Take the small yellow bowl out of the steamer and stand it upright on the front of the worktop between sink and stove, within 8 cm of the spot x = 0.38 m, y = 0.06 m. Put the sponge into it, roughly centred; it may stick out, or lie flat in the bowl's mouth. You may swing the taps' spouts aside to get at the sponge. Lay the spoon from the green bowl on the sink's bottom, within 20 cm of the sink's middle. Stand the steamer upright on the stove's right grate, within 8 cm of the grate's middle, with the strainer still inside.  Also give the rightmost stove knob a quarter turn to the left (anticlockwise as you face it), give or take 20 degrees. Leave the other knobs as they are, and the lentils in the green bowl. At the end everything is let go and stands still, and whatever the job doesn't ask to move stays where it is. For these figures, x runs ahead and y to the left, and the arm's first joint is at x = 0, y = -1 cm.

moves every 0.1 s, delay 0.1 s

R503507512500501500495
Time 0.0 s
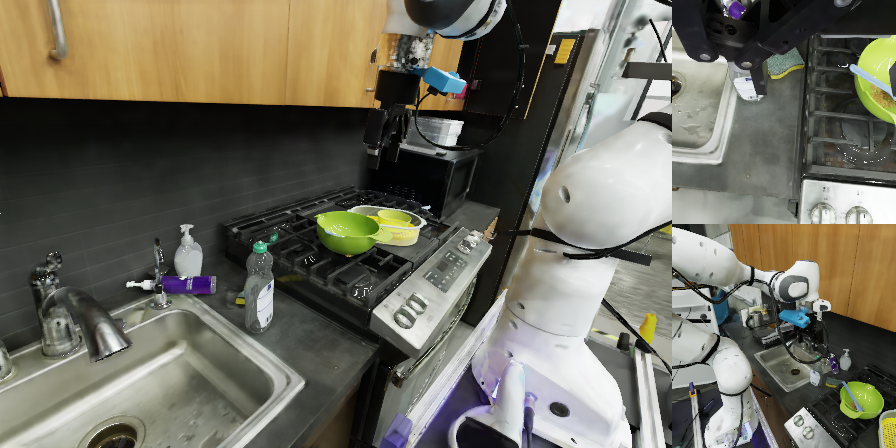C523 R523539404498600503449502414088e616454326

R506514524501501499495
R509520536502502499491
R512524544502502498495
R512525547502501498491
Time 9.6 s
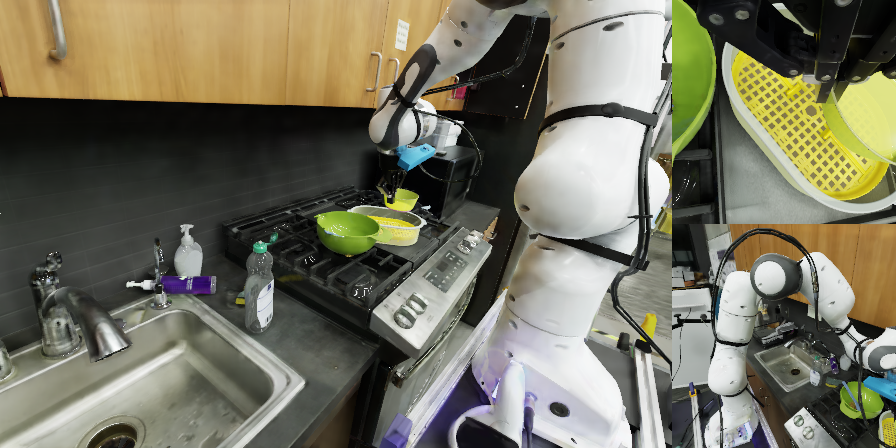C523 R550585496518597518433526431005e568457390

R499502503
R499502503
R499502503
R499502503
R499502503
R495499489
R490496476
R487494463
R485490452
R486486446
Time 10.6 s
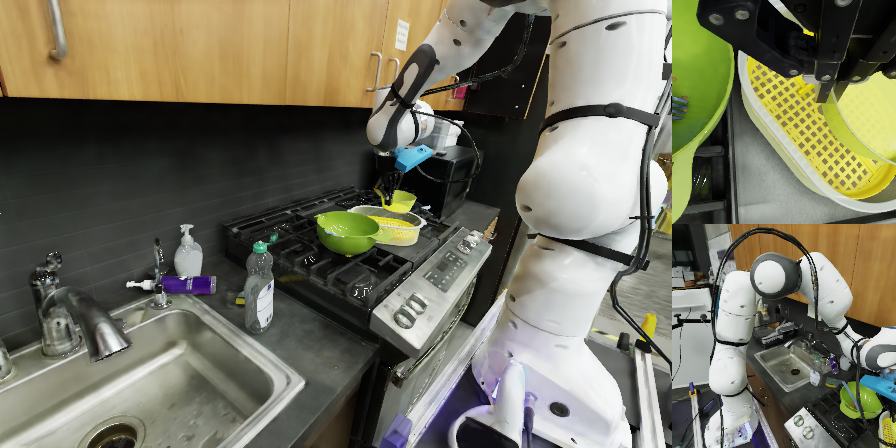C523 R547586492519596518434526430005e568456388

R488484444501501502495
R489484443
R489485443
R488487443
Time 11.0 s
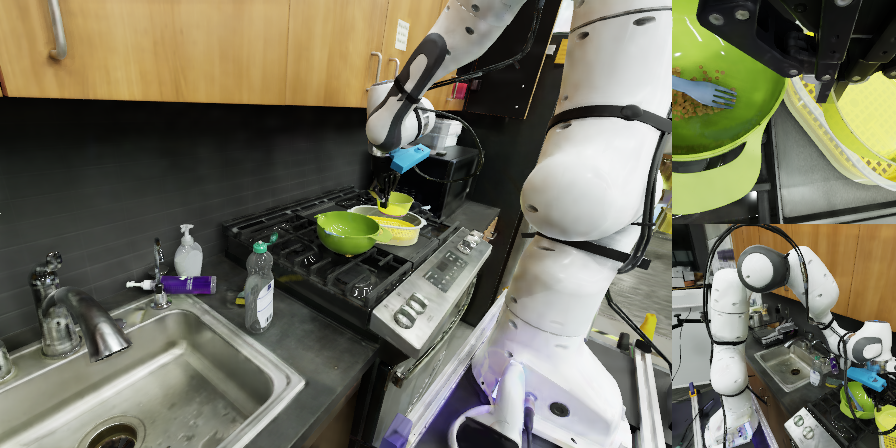C523 R542583479519596518435526429004e570452380

R487488443501501501495
R486490443
R486490443
R486491444501501502495
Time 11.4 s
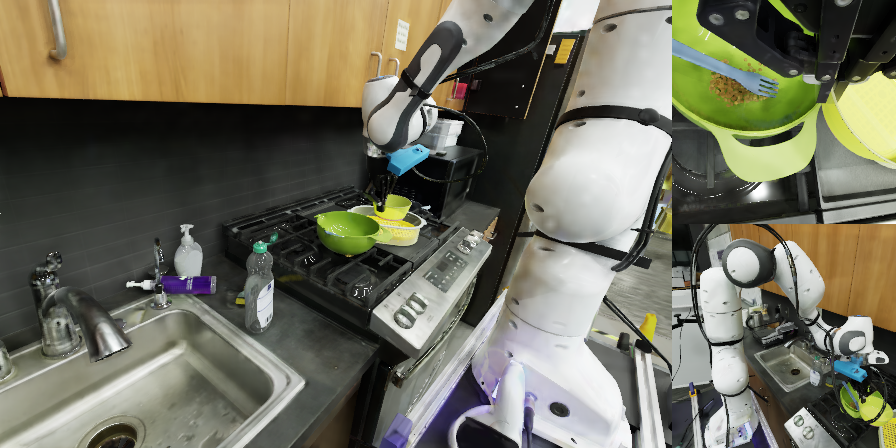C523 R537582465519596518435526428004e574448372

R486492445
R486494446501501501495
R486495446
R486496447501501501495
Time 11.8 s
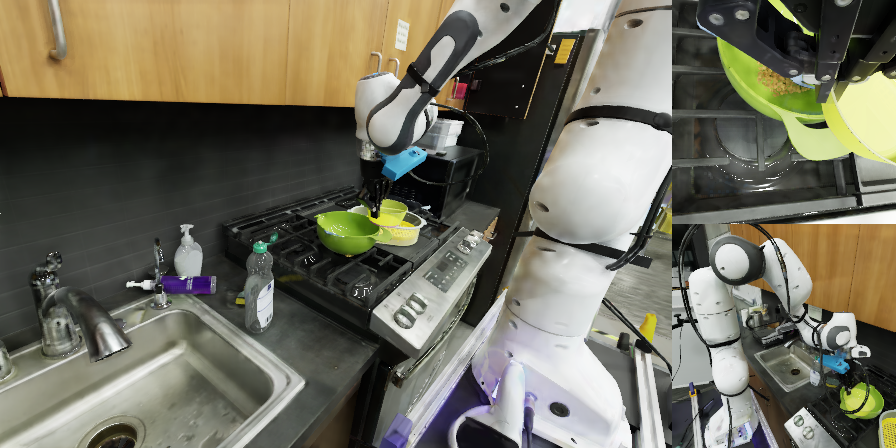C523 R532582451518597518436526428004e577446366

R485497448
R486499450501500501495
R485500451
R485502451
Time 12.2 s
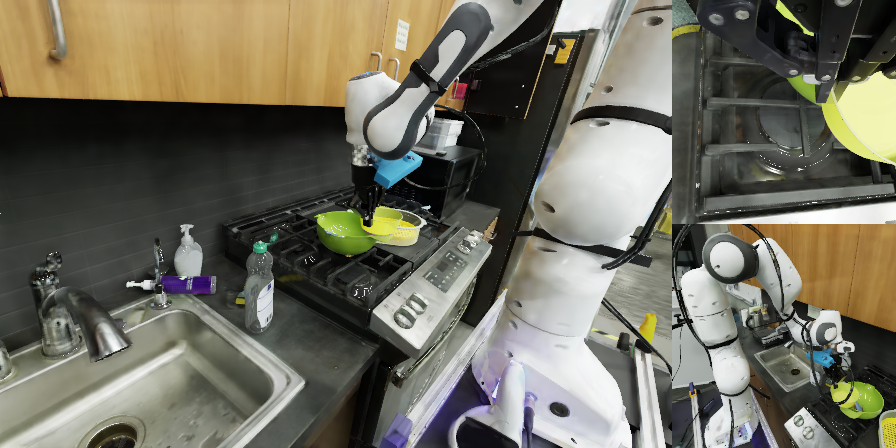C523 R526583437518597518437525427004e579445361

R485504452
R484506453502501501495
R484507454
R483509455
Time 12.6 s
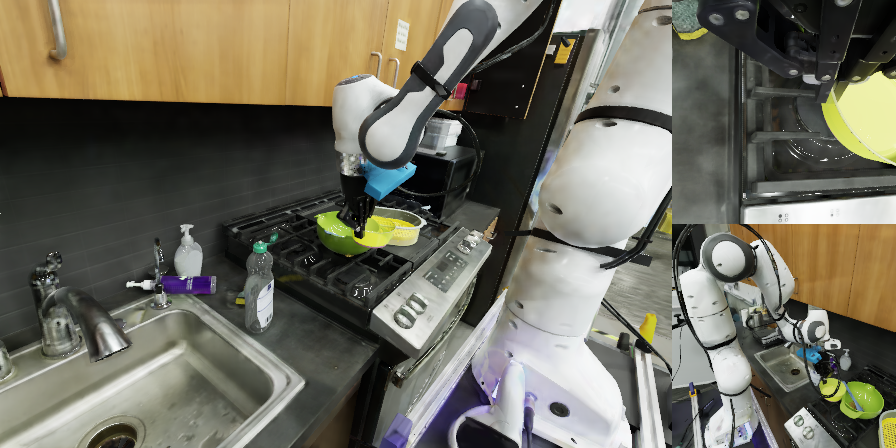C523 R520585426518597518438526426004e579445358

R482511456
R480514458501501502495
R479517459
R477522461
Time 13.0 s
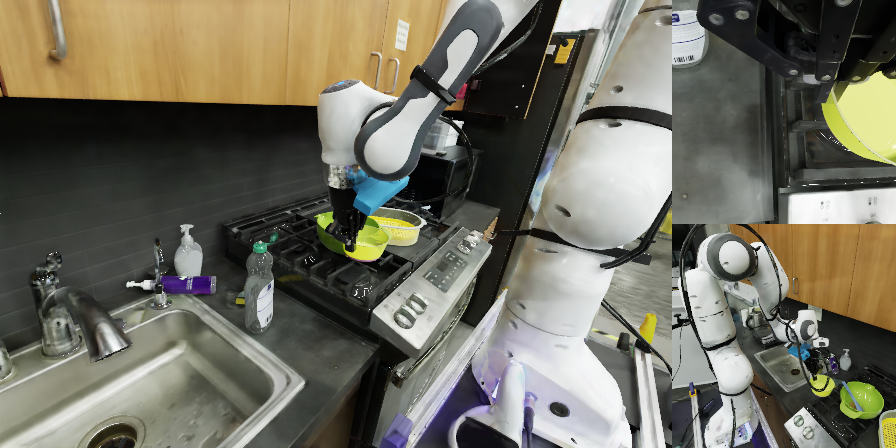C523 R514589412519596520439527425004e577445357

R475525462500501503495
R475530464
R475532466
R475536469
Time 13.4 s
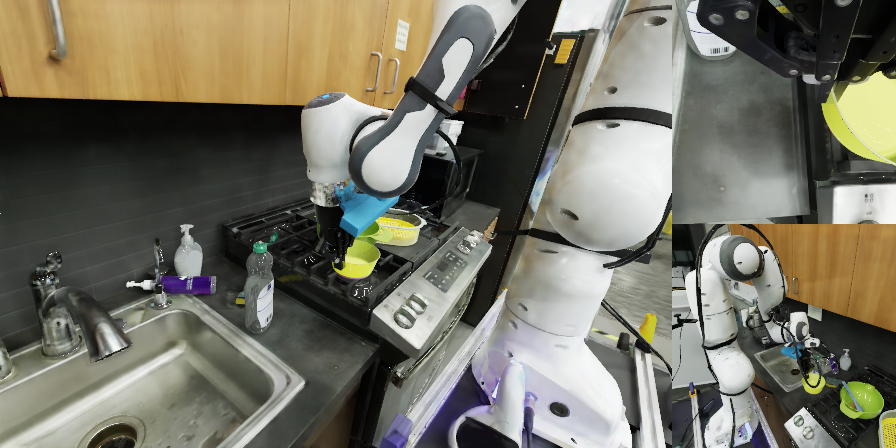C523 R509594402518596520440527425004e572446357

R473538472500501502495
R473542476
R474545478
R476548481
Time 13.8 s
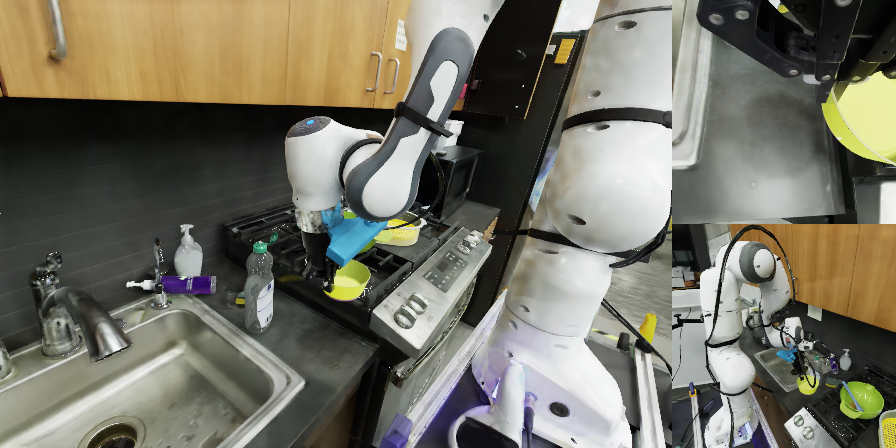C523 R503604393518596521441528425004e561449362

R478550482499502502495
R480549486499502502495
R481548488499502502495
R483545492499502502495
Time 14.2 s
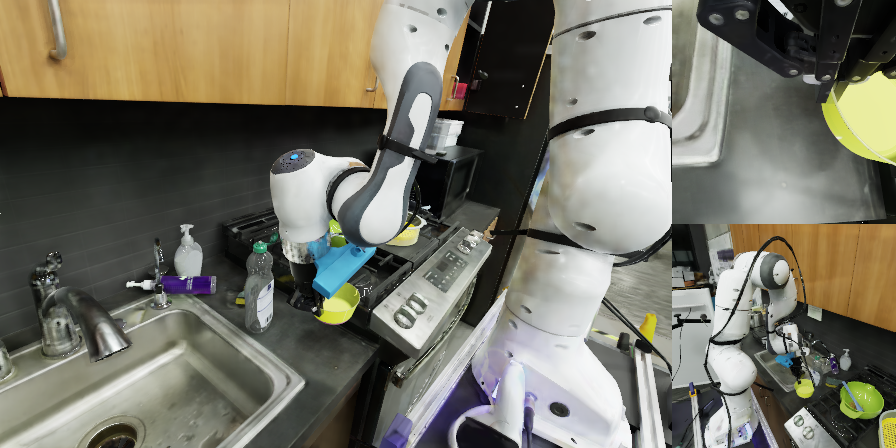C523 R499617388518596521441528424004e548456368

R484540494499502503495
R487530495499502503495
R488525496499502503495
R489521496499502503495
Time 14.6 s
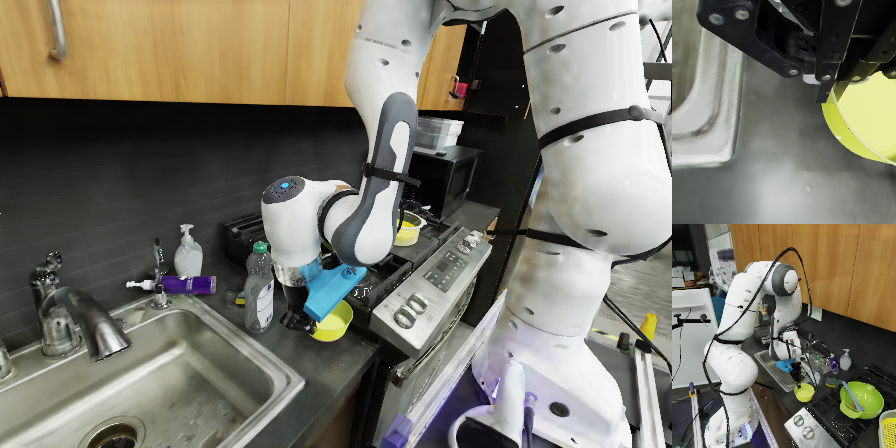C523 R497627387519596521441528424004e538463371

R489518496499502503495
R490517496499502503495
R491515496499502503495
R492514496499502503495
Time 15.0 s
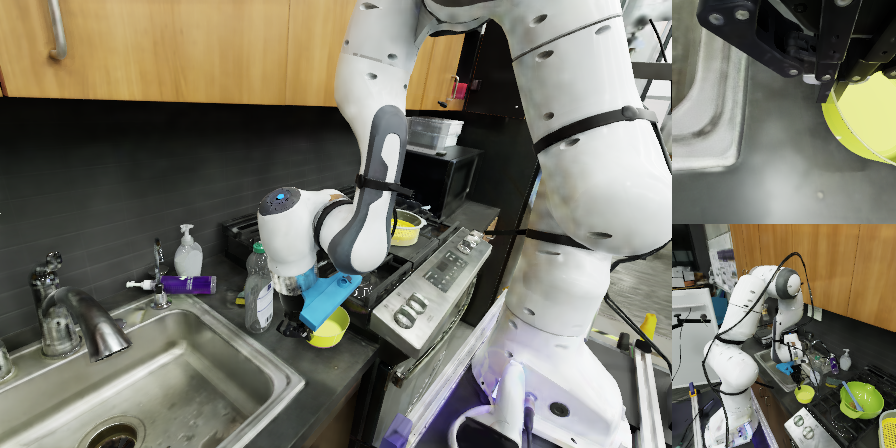C523 R496632388519596521441528424004e534467372

R493512496499502503495
R493512496499502503495
R492512496499502503495
R493509496499502503495
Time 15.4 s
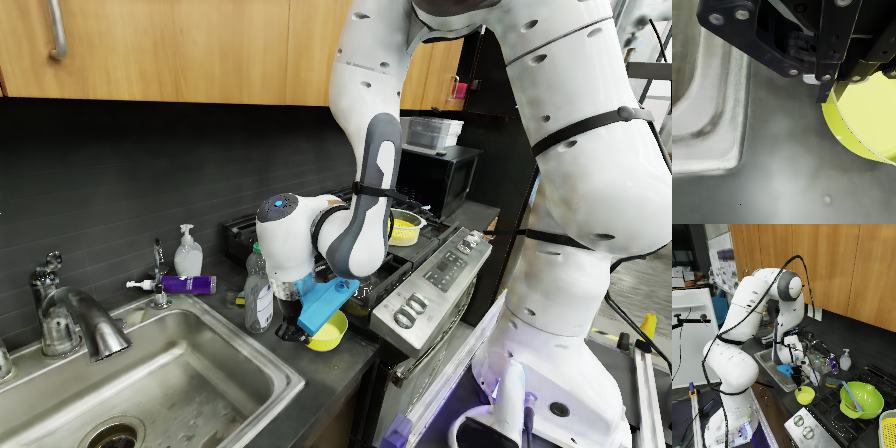C523 R495634388519596521441528424004e532469373

R494507495499502503495
R494505495499502503495
R495503495499502503495
R495503495499502503495
